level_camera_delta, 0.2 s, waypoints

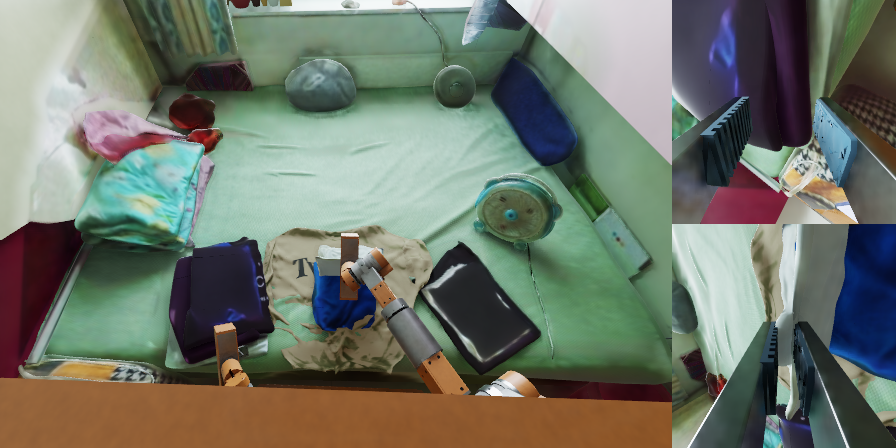R 31 807 490, 1 76 65, -2 65 -76, 9. L -311 896 258, -41 79 46, 12 54 -83, 41. Base. Camera 1009, 0 79 61, 100 1 0

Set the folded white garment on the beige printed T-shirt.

R500510491499500500491 L500500500500500500501 B500500500
